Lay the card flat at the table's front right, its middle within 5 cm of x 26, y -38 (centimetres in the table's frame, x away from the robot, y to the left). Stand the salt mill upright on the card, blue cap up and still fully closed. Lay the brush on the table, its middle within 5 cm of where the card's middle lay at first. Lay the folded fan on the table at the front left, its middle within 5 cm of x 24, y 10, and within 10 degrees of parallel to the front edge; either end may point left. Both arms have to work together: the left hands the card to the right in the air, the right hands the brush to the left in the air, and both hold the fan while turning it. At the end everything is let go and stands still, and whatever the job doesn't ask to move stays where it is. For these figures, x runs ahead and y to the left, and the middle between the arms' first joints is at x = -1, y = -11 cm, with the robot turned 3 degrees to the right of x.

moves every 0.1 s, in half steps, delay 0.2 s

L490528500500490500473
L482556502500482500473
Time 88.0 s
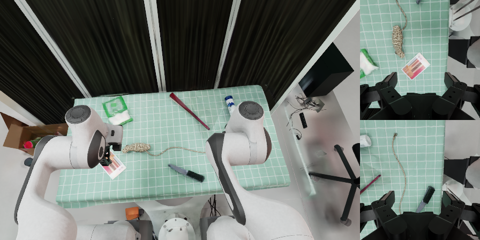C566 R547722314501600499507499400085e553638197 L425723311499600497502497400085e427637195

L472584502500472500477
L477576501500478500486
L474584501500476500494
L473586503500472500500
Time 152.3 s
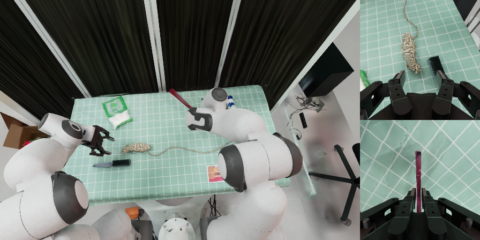C566 R526778378487598517427502432011e549645280 L413763331553585496483506402057e418632249

R483468476 L544482549507516522500
R480470469 L544484551507518522500
R475470463 L553484560508520523500
R479476468 L543490550506514519500
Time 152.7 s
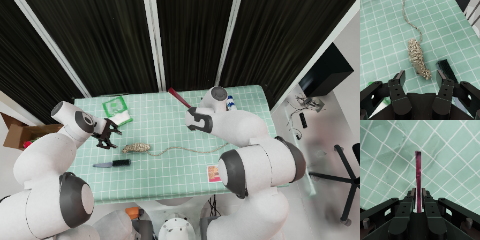C566 R525774376487598517427502431011e548642276 L421759338546589493472507404057e420632250

R472478460 L548496554506514519500
R466482451 L550504560506516519500
R460484442 L559506569508520520500
R467486454 L549508559507514515500
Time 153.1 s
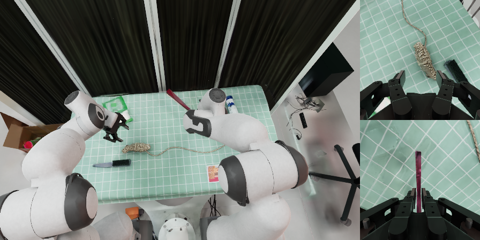C566 R523771372487598517427502431011e548639272 L429756344537592491461507408057e422633251

R464488450 L552510564507514515500
R463488449 L553512567508516516500
R457490443 L560514575509518519500
R463490456 L553512563508514513500
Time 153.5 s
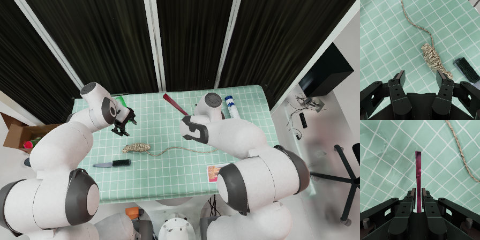C566 R518770364487598515428501431011e546637267 L437756351529595489450505413057e422634256

R462488453 L558512566508514513500
R460488452 L560512570510516514500
R456488444 L566512579510520517500
R463490456 L557510565509514511500
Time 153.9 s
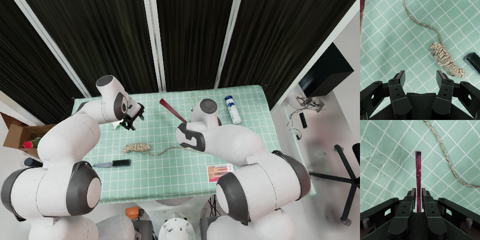C566 R513770356488598514428501431011e545635263 L445757359521597489441503419057e422637262

R457488450 L560518565507514510500
R453488442 L558524563507514510500
R455488446 L550524558507512510500
R453488442 L544530549507508507500
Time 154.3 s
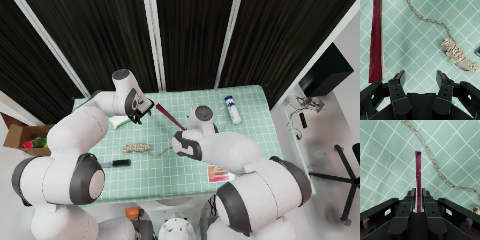C566 R508770348488598514428501431011e544634258 L453759367513599490432501426057e423640269

R455486446 L532532538505504506500
R459486451 L522532531505502506500
R463486459 L519530528507500505500
R474488474 L516520526506500502500
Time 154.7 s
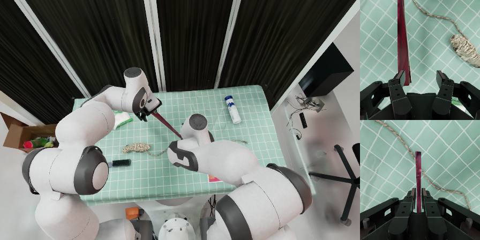C566 R502770339488598514428501431011e542632252 L459763371508599490428499431057e423644276

R482488487 L514520522507498500500
R488490499 L509520519507496500500
R489492505 L508522516506496502500
R488492506 L510522514506496502500
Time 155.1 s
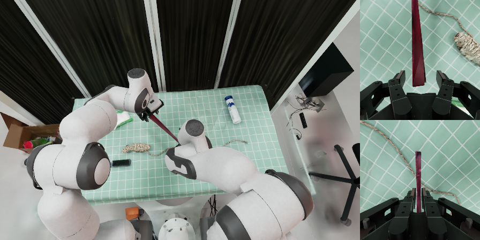C566 R500769334488598514428501431011e542632249 L460766372507599490427499432057e423646279

R488492506 L511522513506496502500
R488492503 L512522514507496500500
R490494503 L511522513507496500500
R493496503 L510516514507498500500
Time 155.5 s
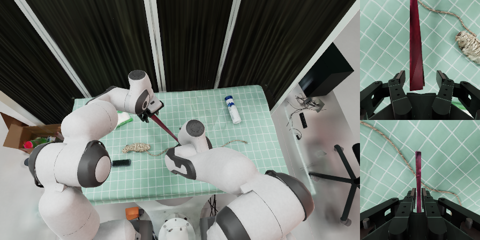C566 R499769335487598515427500432011e542631248 L460769372507599490427498432057e423648280

R498498503 L508510513507498500500
L508504513507496500500
L508500513507496500500
L509500511506496502500
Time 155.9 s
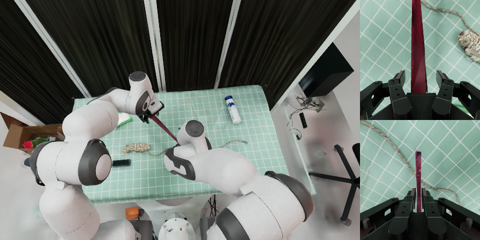C566 R498768335486598515427500432011e542631248 L460772373507599490427498432057e423649282

L509500511506496502500
L509500509506498502500
L505500506
hold
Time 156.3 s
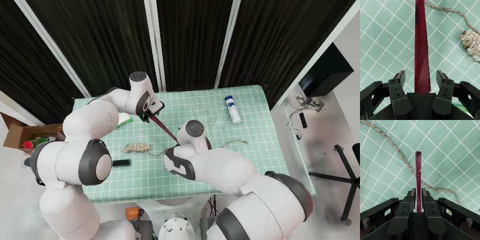C566 R498768335486598515427500431011e542631248 L461772374507599492427499431057e423649282

hold
L497502498
L498502496
hold
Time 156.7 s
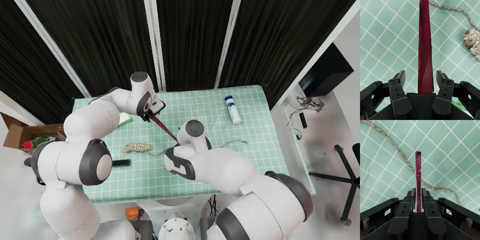C566 R498768335486598516427500431011e542631248 L462772374507600493428500431057e424649282

hold
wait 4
L495498497500500500460
L491498491500500500460
L491496491500500500460
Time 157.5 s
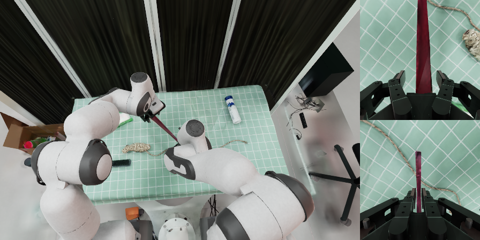C566 R498768335486598516427500431011e542631248 L461772374507600493428500431055e424649282

L490496493500500500460
L492494494500500500465
L491492496500500500473
L493492495500500500478
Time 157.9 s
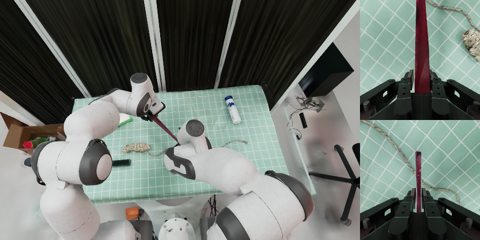C566 R498768335486598515427500431011e542631248 L461773374507600493428500431025e424649282

L493492495500500500478
R496500495500484500490 L473492473500486500478
R494502491500472500490 L454492450500472500490
R494502491500472500490 L456494451500474500490
R491500489498468499490 L450494440500468500490
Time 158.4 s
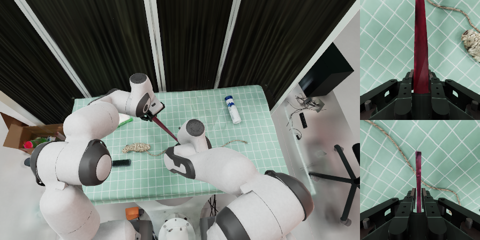C566 R498768336485598515429500429011e542631248 L460773373507600493430500429022e423648281

R489500487498462499490 L447492430500464500490
R493500490498468499490 L457492440500470500490
R490500490498466499490 L454492433500468500490
R490500490498462499490 L452492426500464500490
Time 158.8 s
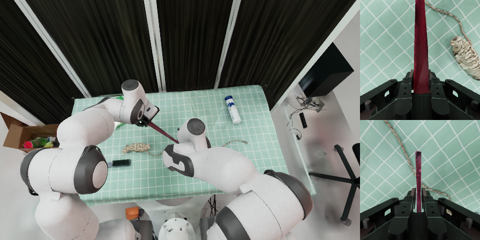C566 R497768335483598513442501419011e542632249 L453773365508600494443500418022e423643274

R491502491497470500490 L463492439500470500490
R489502492497466500490 L460492432500468500490
R486502495497462500490 L459492427500464500490
R491502496498470499490 L469492441500470500490
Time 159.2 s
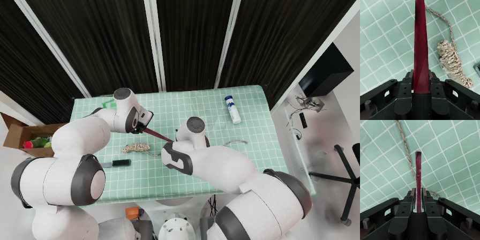C566 R495768334481598510457501410011e541632249 L447773356508600496457500410022e423639267

R485502497498466499490 L466492434500468500490
R483500496498462499490 L465490426500464500490
R488500496498470499490 L471492440500470500490
R485502497498468499490 L473490439502470501490
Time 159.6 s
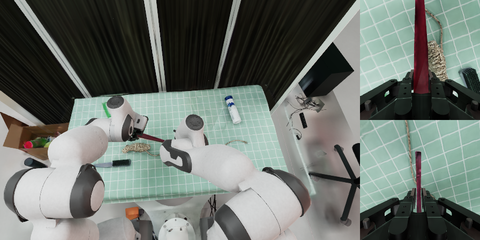C566 R493768334480598506472501404011e541632250 L441773347509600497473499404022e425635260

R484502498500470500490 L476490441502472501490
R486502500498470499490 L477492442501472498490
R490502497498478499490 L484492457501480498490
R491502499498480499490 L488492462500482500490
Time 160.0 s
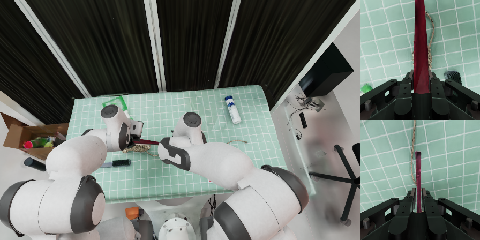C566 R490768333479598503488501401011e541632251 L437773338509600498489499401022e427633252

R493502500498482499490 L490492469500484500490
R494502501498484499490 L494494471500486500490
R494502501498486499490 L494494474501486498490
R496502499498486499490 L495494477501488498490
